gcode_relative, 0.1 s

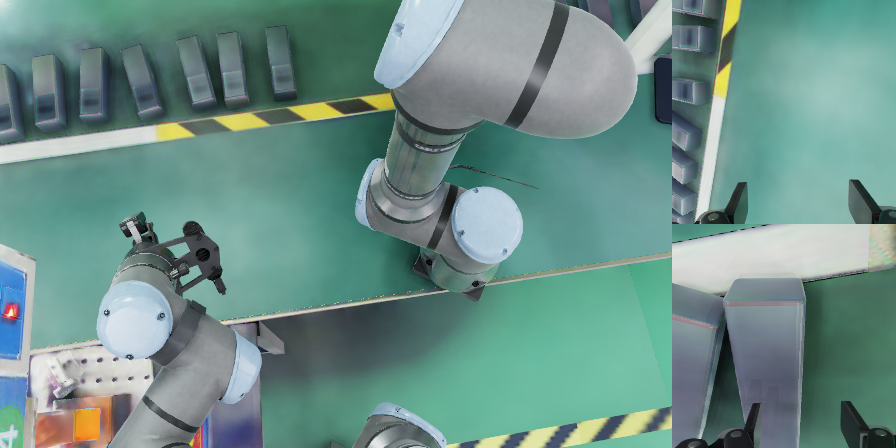R 209 -661 64, 19 -38 -91, 90 44 0, 57. L 456 0 204, 42 -33 -84, -66 52 -54, 70. Camera 107 63 1045, 12 -25 -96, -90 -44 0

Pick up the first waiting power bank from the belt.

T1 G91 G1 X0.0 Y0.0 Z0.0 A0.0 B0.0 C0.0 S57.0
T2 G91 G1 X0.0 Y0.0 Z0.0 A0.0 B0.0 C0.0 S70.2
